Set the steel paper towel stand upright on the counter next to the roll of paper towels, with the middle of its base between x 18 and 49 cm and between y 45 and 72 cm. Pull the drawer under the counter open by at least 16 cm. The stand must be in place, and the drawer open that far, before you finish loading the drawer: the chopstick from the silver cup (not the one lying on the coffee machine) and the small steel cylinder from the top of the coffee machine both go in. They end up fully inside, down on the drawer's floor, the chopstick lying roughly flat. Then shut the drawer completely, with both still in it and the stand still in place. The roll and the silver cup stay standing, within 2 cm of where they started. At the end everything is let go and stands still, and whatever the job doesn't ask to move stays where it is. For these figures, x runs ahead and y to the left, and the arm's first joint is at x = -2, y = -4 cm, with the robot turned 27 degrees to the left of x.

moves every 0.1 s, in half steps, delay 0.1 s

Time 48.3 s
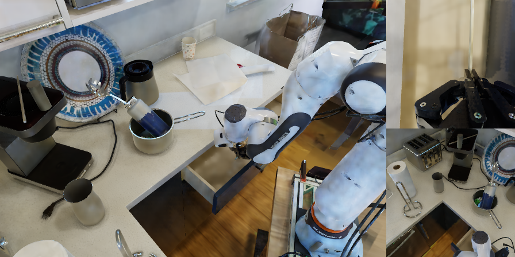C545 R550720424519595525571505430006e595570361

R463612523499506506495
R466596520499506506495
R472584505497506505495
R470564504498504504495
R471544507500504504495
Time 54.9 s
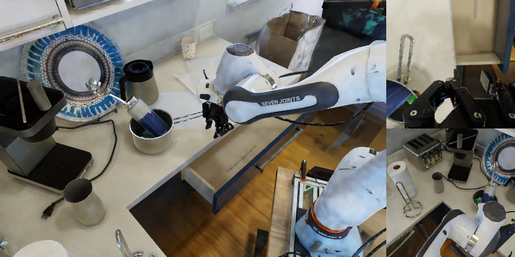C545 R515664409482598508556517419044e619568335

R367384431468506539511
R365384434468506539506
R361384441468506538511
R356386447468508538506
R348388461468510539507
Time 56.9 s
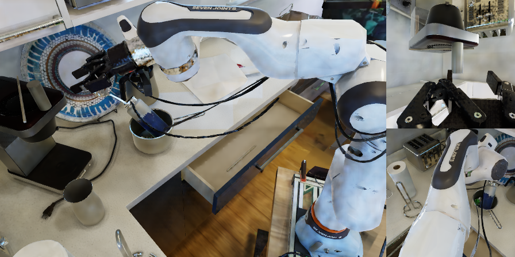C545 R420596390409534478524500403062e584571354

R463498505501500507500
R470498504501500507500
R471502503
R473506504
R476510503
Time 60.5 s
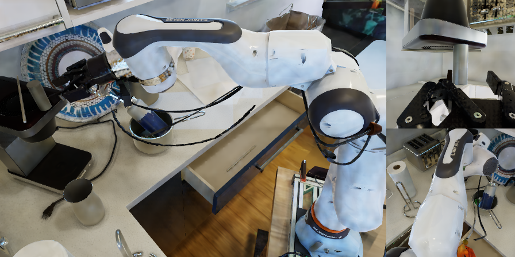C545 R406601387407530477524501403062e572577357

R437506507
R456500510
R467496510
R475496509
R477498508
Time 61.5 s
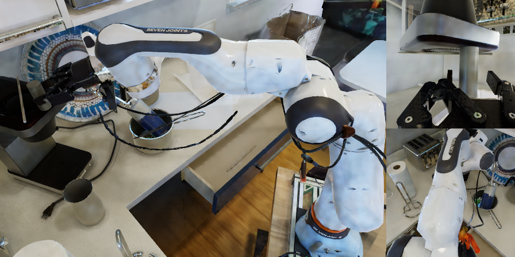C545 R396603387407530478523501403062e563583358

hold
R504496497
R505498498
R505500498
R505502498
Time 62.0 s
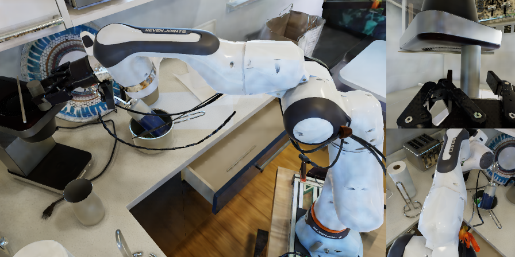C545 R396602387407530478523501403062e562584359

R504502500
R504502500
R504502500
R504502500
R505502498
R505502498
R505502498
R505502498
R505500498
R505500498
R505498498
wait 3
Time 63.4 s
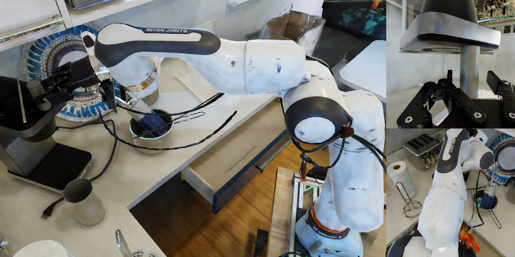C545 R396602387407530478523501403062e563583359

hold
hold
hold
R497500501500500500460
R497500501500500500460
R497500501500500500460
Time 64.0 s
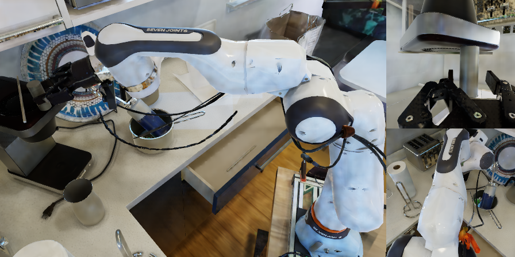C545 R397602387407530478523501403055e563583359

R497500501500500500460
R497500501500500500460
R497500501500500500468
R497500501500500500468
R497500501500500500468
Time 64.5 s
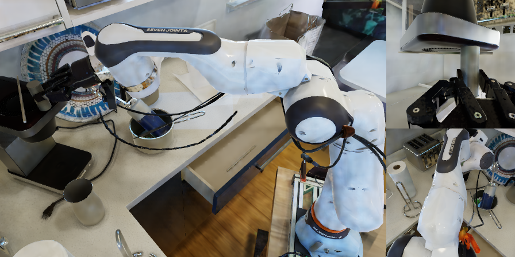C545 R397602387407530478523501403032e563583359

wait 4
R502488501
R508476502
R532466508496504495490
R558456515491510491490
R599464524487518482490
R637478528482526474490
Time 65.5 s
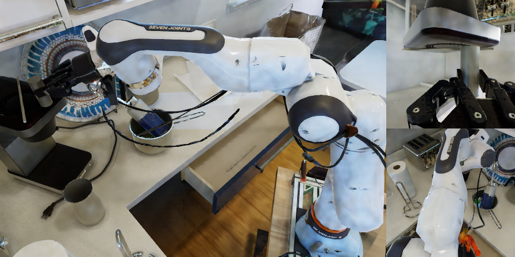C545 R399599389408532480521499402032e566581358

R666498525479532468490
R682514521476536464490
R688540506475538462490
R689558495473540461490
R684580483472542462490
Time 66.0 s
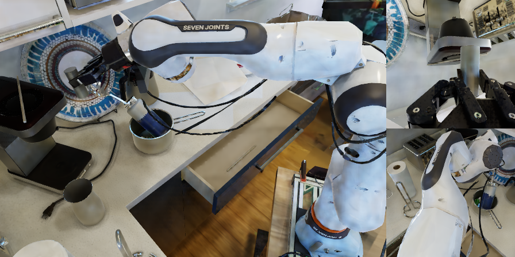C545 R423598395414550493500486401032e585571353

R676590477473542465490
R673598475475542466490
R668598475475540466490
R667598476475540466490
R666598478476540464490
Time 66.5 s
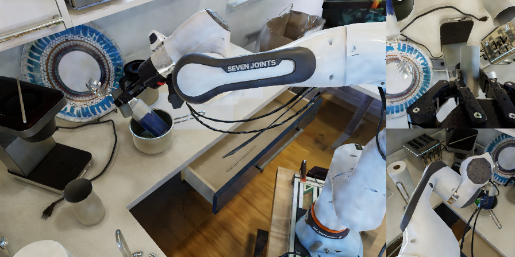C545 R451615392427569504471475407032e606567346

R664598486476540464490
R660598490476542464490
R655600499476542464490
R649600505476542464490
R644602511476542464490
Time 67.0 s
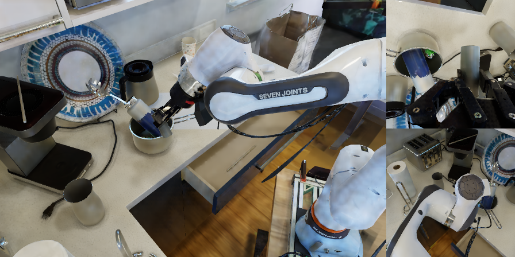C545 R477635391448585508444473421032e619568338

R638604518476542464490
R633604524478542465490
R627606530478540465490
R621606533478540465490
R616608537476540464490
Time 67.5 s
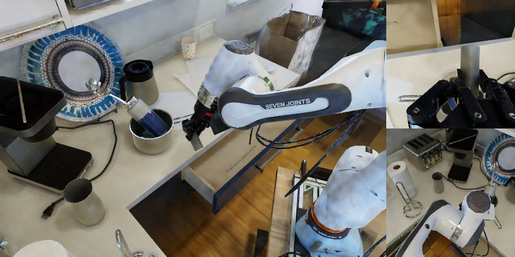C545 R502656396471596505421479442032e621569334

R612608542476540464490
R606612543476540464490
R597618543477538467490
R587624540478536470490
R568624530482528474490
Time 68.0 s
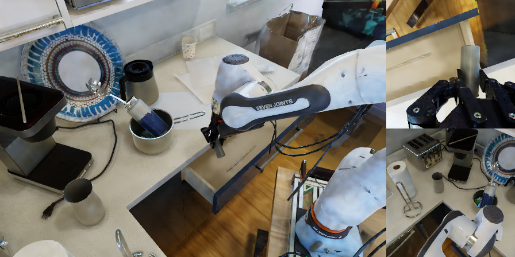C545 R523678404493600497407492464032e615568337

R549622522484522480490
R525620516491516488490
R511620513494512494490
R502622508496508498490
R500624504498506499490
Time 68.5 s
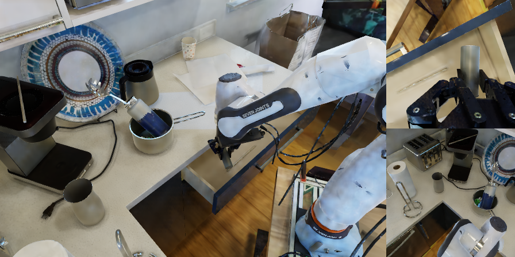C545 R531700407503599490404500474032e603567349

R498624504
R498624504
R496624503
R495622502
R495602502
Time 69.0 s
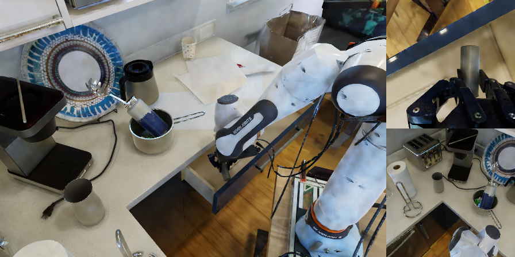C545 R532723408504599490403501475032e590571362

R492582502
R490556506
R488538509
R488522509
R489512508
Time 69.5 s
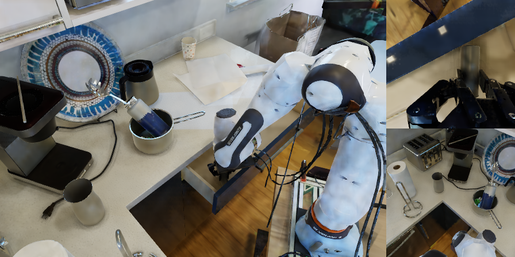C545 R532736407504599489403501476032e581577371

R492506507
R492502507
R493500505
R495502504
R498502504
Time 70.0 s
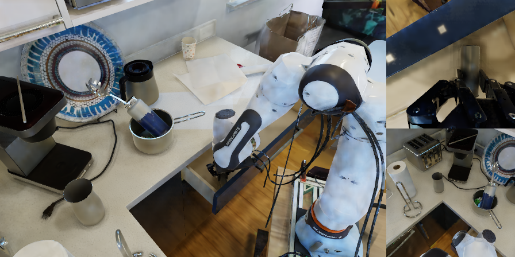C545 R531737408504599489403501476032e580577372

hold
hold
hold
hold
hold
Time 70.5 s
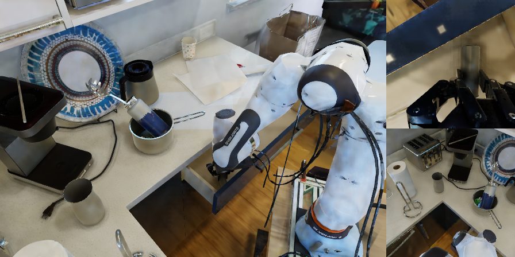C545 R531737408503599489403501476032e579578372

hold
R500500500500500500515
R500500500500500500515
R500500500500500500515
R500500500500500500508
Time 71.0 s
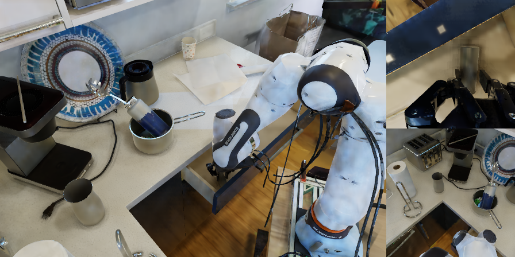C545 R531737408503599489403500476042e579578372

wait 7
R501486498
R501474498
R501434498
R501396498
R505348496
R508314493
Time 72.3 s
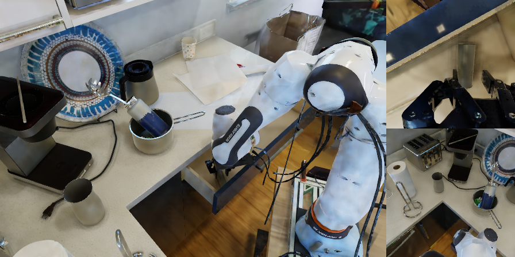C545 R530731409503599489403500476046e583575368

R523312499497506501500
R538322505495512502500
R568362525488528505500
R589398541481538510500
R608440560475548514500
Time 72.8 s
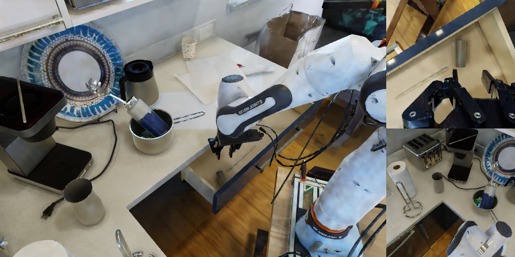C545 R533702412499599486402496483046e601568353

R619468571472552514500
R618486572469556515494
R613490572466556516494
R606492573466556516494
R604494576465556518500
